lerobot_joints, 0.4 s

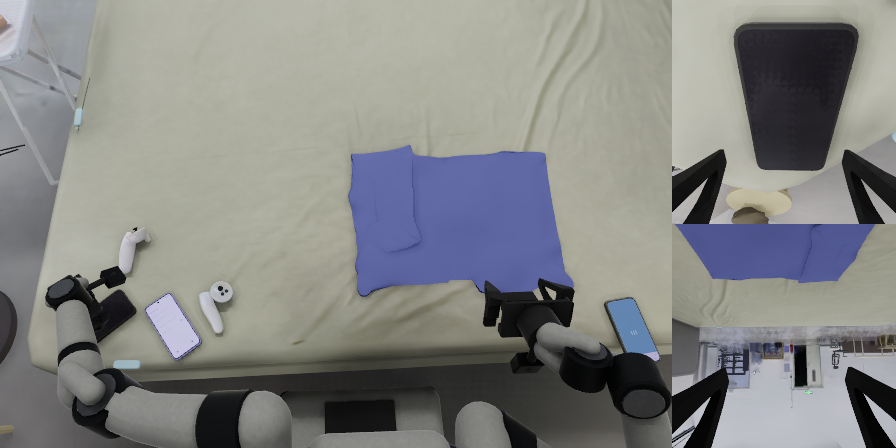R joints 47 73 124 -140 11 -68 -74, 278 -254 383, 79 0 -62, 0 100 0, 89. L joints -36 67 -37 -54 -10 12 -67, 353 641 57, -10 14 -99, -77 -64 -2, 89. Camera 46 46 1167, 42 0 -91, -4 -100 -2
{"right_j1.pos": 47.0, "right_j2.pos": 72.7, "right_j3.pos": 124.3, "right_j4.pos": -140.4, "right_j5.pos": 11.2, "right_j6.pos": -68.2, "right_j7.pos": -74.2, "right_grip.pos": 99, "left_j1.pos": -35.9, "left_j2.pos": 67.0, "left_j3.pos": -37.2, "left_j4.pos": -53.8, "left_j5.pos": -10.3, "left_j6.pos": 12.1, "left_j7.pos": -67.1, "left_grip.pos": 99}

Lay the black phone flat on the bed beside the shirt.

{"right_j1.pos": 47.0, "right_j2.pos": 72.7, "right_j3.pos": 124.3, "right_j4.pos": -140.4, "right_j5.pos": 11.2, "right_j6.pos": -68.2, "right_j7.pos": -74.2, "right_grip.pos": 99, "left_j1.pos": -36.1, "left_j2.pos": 69.1, "left_j3.pos": -40.6, "left_j4.pos": -57.4, "left_j5.pos": -7.3, "left_j6.pos": 13.8, "left_j7.pos": -65.7, "left_grip.pos": 99}
